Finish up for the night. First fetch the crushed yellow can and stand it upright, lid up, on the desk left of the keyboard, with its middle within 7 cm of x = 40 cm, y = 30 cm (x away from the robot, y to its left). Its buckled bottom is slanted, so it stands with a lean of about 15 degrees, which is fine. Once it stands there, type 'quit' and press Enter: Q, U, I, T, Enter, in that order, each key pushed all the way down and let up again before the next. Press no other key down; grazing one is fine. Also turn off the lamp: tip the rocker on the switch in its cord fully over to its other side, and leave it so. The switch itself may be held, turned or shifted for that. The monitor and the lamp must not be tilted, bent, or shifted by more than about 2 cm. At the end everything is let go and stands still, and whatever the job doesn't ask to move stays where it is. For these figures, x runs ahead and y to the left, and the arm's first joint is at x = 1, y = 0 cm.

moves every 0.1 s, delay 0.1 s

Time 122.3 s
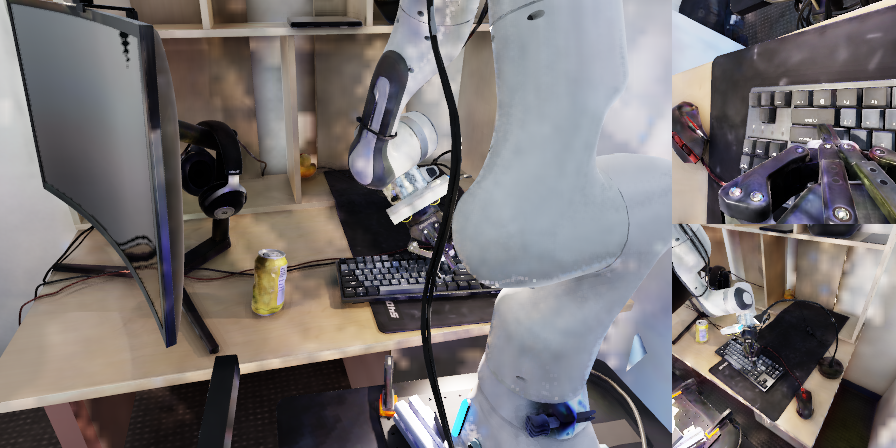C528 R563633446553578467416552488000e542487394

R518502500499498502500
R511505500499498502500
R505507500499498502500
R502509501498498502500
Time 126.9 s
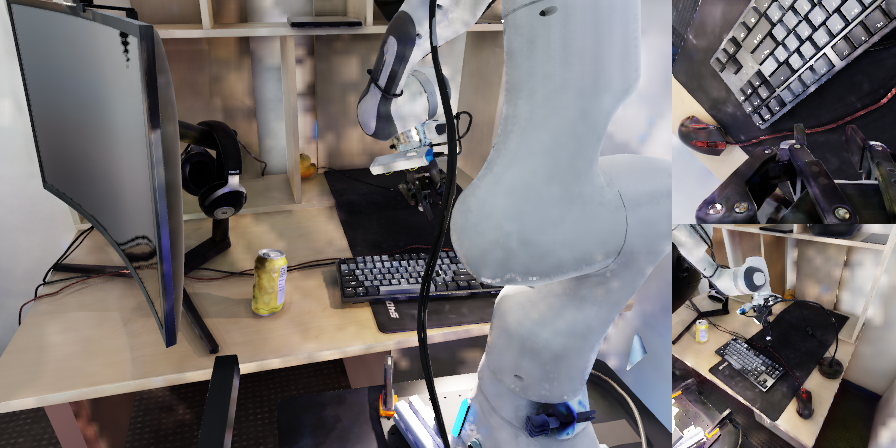C528 R558618477534593485432535564039e546485392

R499510556517524502500
R500510557517524502500
R502510558516524503500
R503511559516524503500
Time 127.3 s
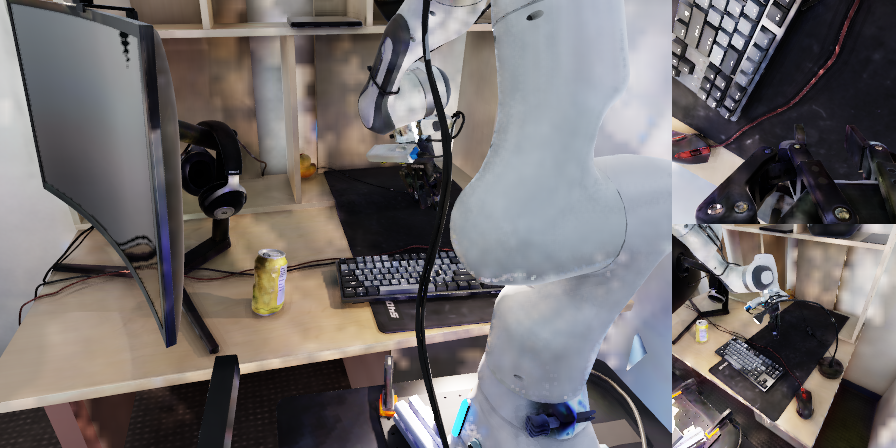C528 R557619489529595491446524580039e545488396

R504511559515524503500
R504512559515524503500
R505513559514524504500
R505514559514525504500
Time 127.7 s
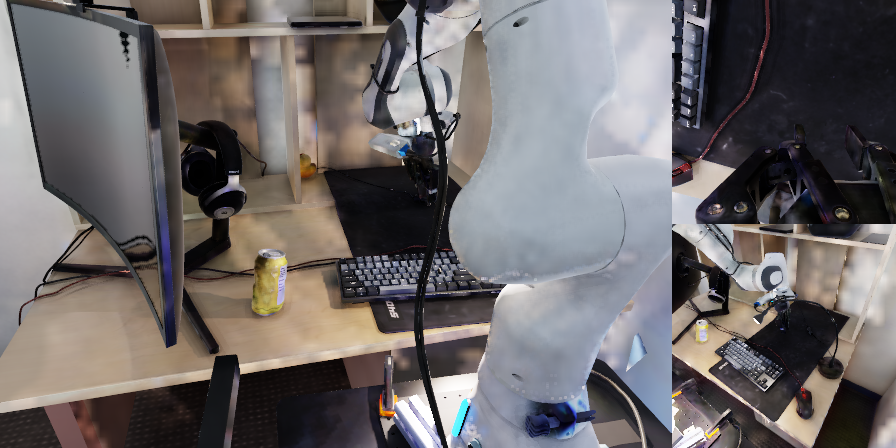C528 R557619503522597497465511593039e545494402

R506514558514525505500
R507515558513525505500
R508515556513525505500
R509515555513525505500
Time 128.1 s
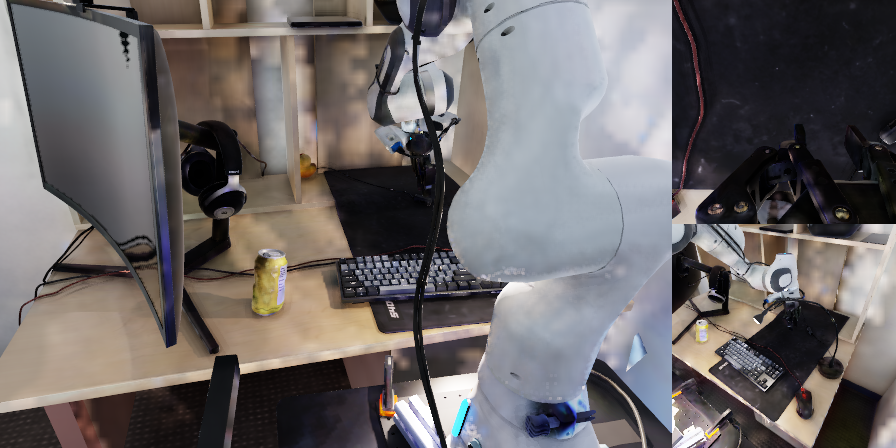C528 R558621517515599503488499599039e546501409

R509516553512525506500
R509516550512524506500
R507514539509518504500
R507513535508517504500
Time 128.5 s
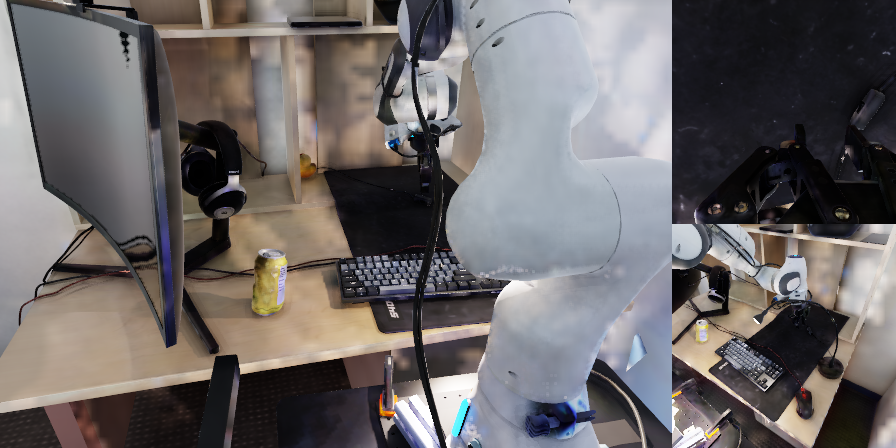C528 R561624530509599510514489598039e548509415

R505512531508516504500
R504511530508516504500
R504510524507512503500
R504510522506511502500
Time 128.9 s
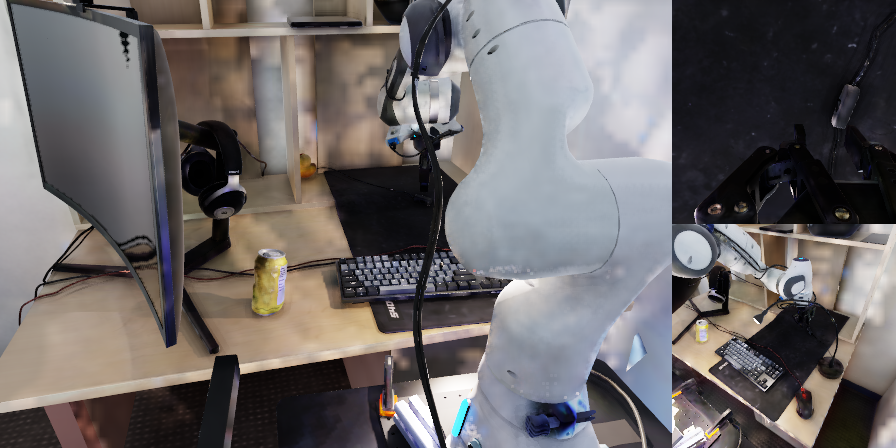C528 R562626536506599513526486595039e549514417

R503510519505510502500
R503509519505510502500
R503509518505510502500
R503509518506510503500
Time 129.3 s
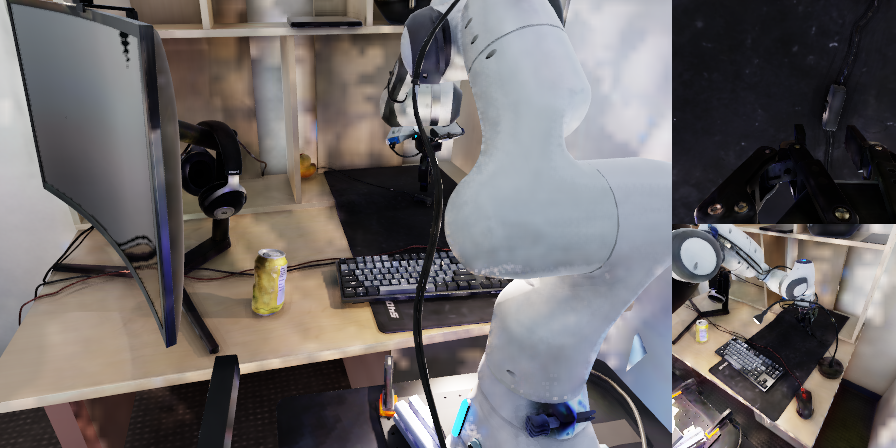C528 R563627539504599515534484593039e550517419

R503509518506510503500
R502508515505508502500
R502507512504506500500
R500506510503504499500
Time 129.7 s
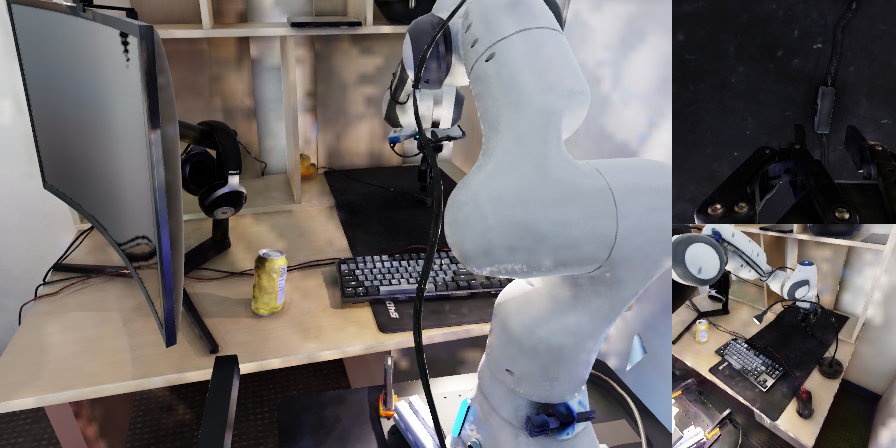C528 R564628541502598518541483590039e551519420

R500505509503503499500
R500505508503502499500
R500505507503502499500
R500505506502502499500
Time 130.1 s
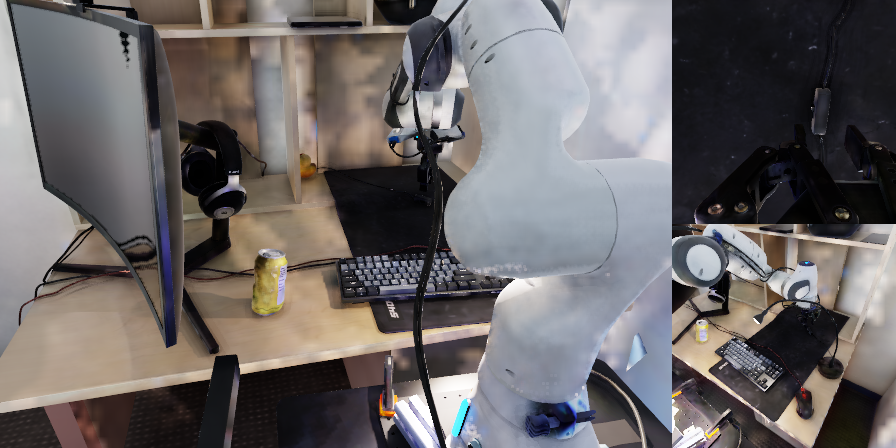C528 R564628543502598519542482589039e551520420

R500504504
R500502503
hold
hold
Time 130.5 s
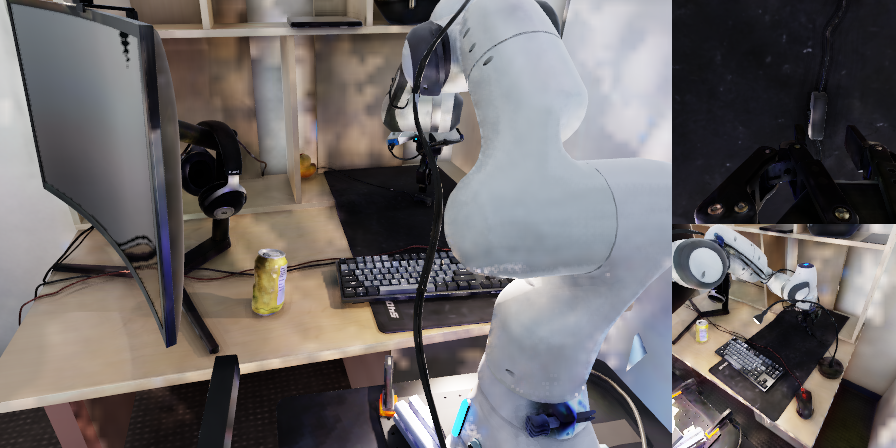C528 R564630544503598520544481588039e551521421

R501498499
R501499499
R502499498
R502499498
R502499498
R502499498
R502499498
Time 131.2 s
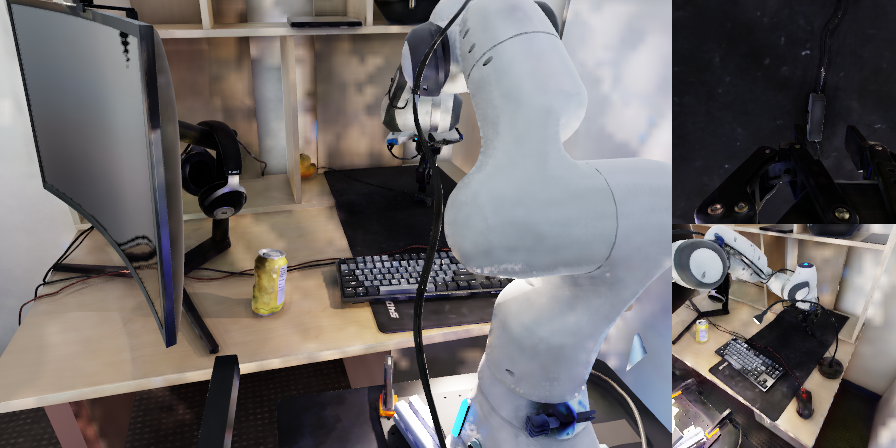C528 R563630544503598520543480588039e551522421

R501499498
R501499498
R500499498
R500500498
R497507500
R495514503500502500500
R493524506
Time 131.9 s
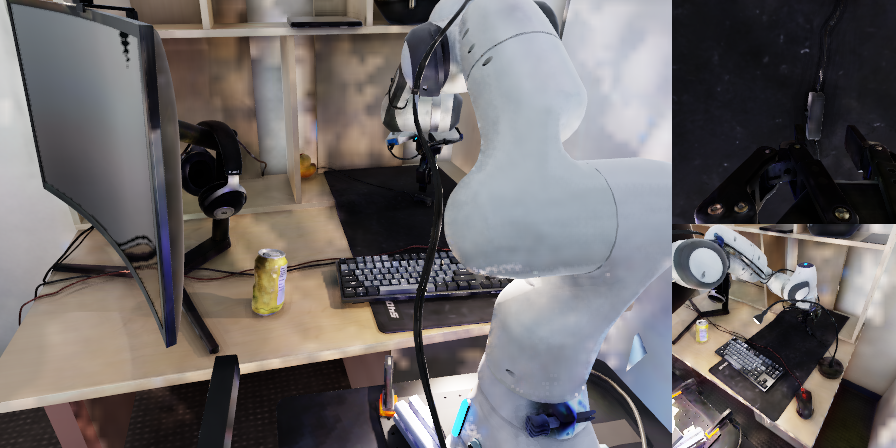C528 R564630544503598520543480588039e551522421

R492532510
R495532513
R498530515
R500521514
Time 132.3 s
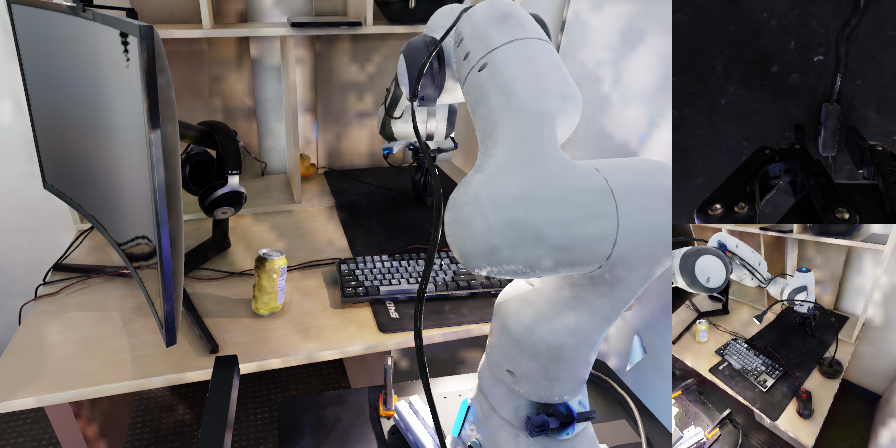C528 R561638544504598518545482588039e550527423

R501512513
R501505511
R502502510
R502501509502501501461
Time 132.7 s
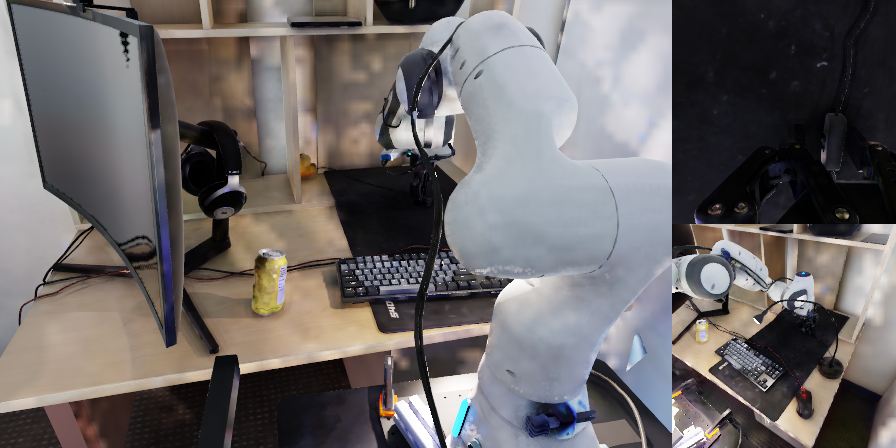C528 R561641545505598519544481588039e550531424

R502502508501501501461
R501503506501501501464
R500504504501501501474
R499503502500500501483
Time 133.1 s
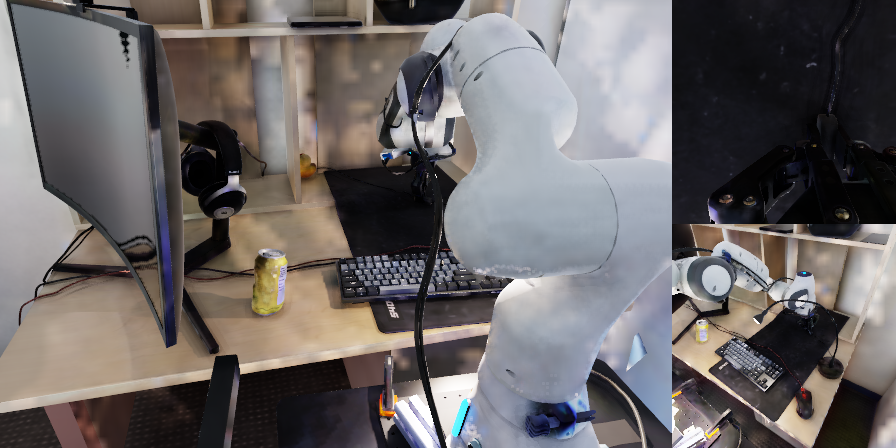C528 R562640547505598520545480587017e550531424

R498503500500500501484
R498503499500500501484
R498503498499500501484
R498502498
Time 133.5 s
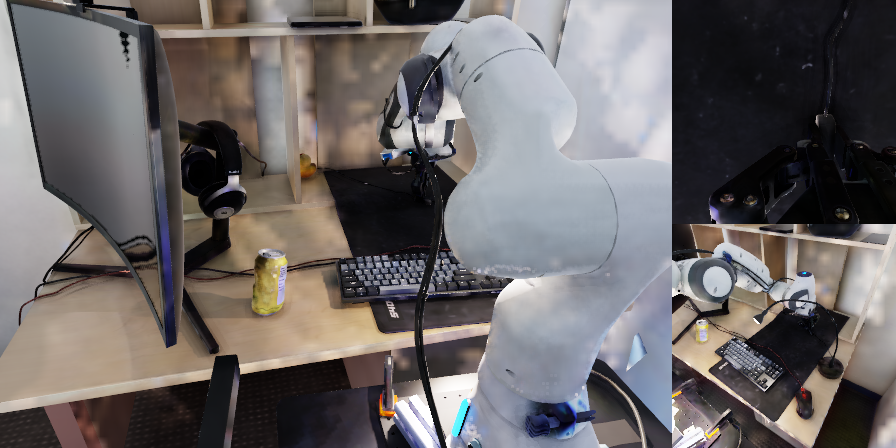C528 R562641548505598521545480587016e550532424

R498502498
R498502498
R498502498
R498502498499500501528
R498502498499500501528
R498502498499500501528
R500498500500499500518
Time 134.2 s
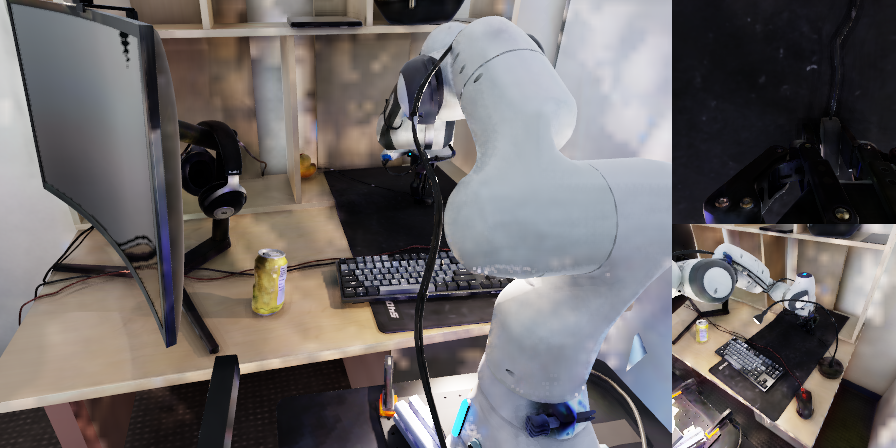C528 R561643547504598520546481587035e550533424

R501494501501499500509
R501493501
R501494501
R501494500
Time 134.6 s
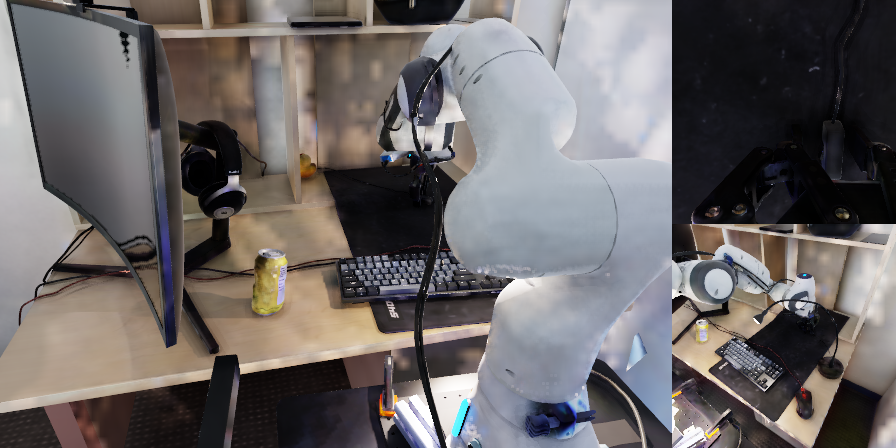C528 R561642547504598520546481587044e550533424

R501495499
R501496499
R500497498
R500498498
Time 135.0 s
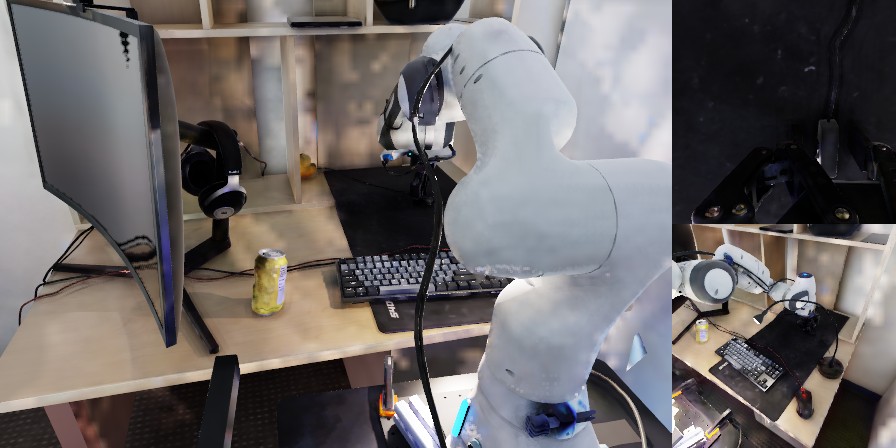C528 R562642548504598520545480587044e551533424

R502486493
R504474489
R506462485499500500540
R507455483499500500540
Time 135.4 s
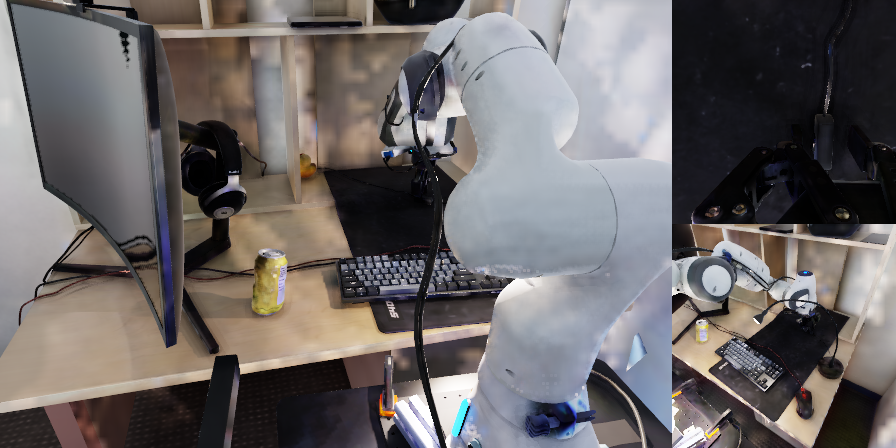C528 R562637547503598521545480587047e551529423

R505466483499501499540
R504480484498501499531
R502494486498501499522
R501502489498500498513
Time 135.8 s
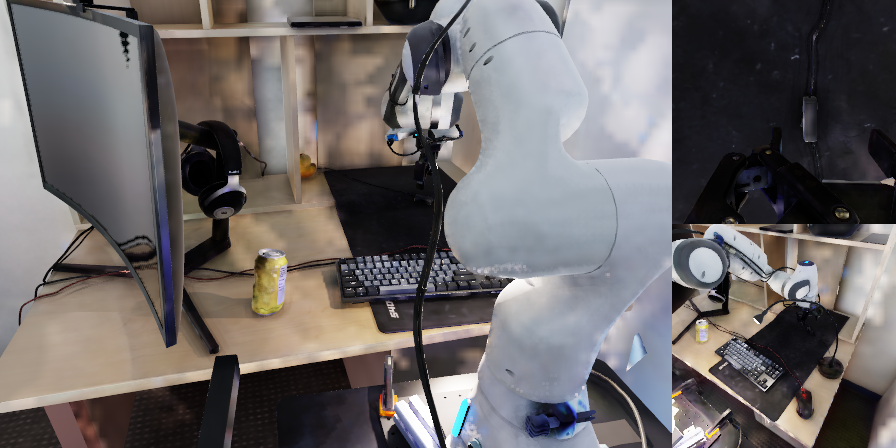C528 R563627546502598522546479587080e551521421

R501504492
R502503495
R503501497
R503499499
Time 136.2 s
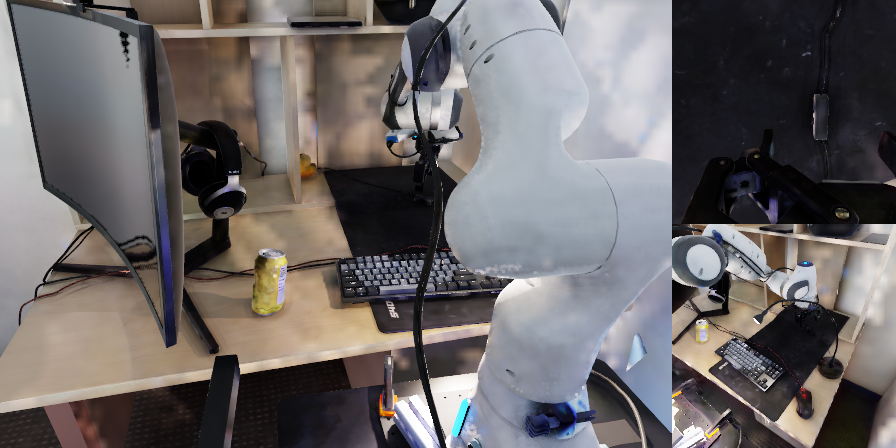C528 R563629543503598520545481587088e550520420

R503498500
R502498501
R501499501
hold
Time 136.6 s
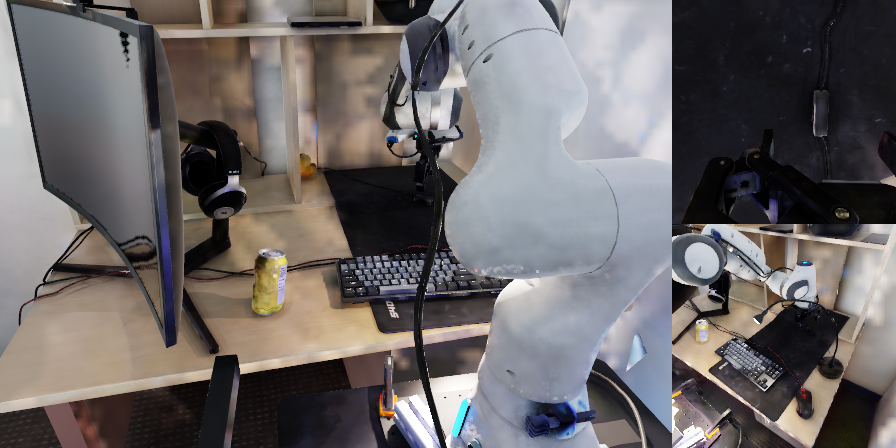C528 R563628543504598520545480587088e550519420

hold
hold
hold
hold
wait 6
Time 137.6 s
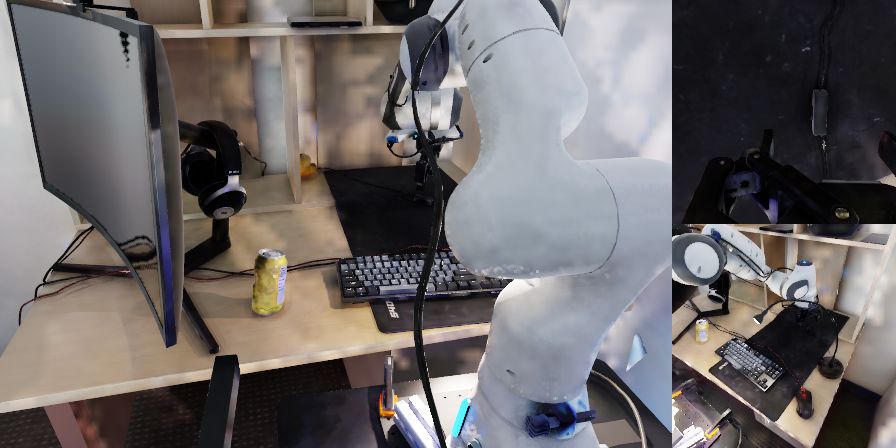C528 R564628543504598520545480587088e550519420

hold
hold
hold
hold
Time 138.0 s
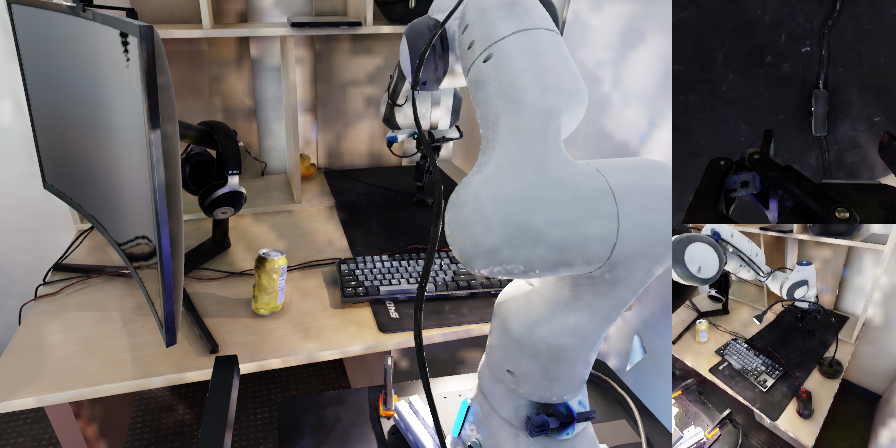C528 R564628543504598520545480587088e550519420

done
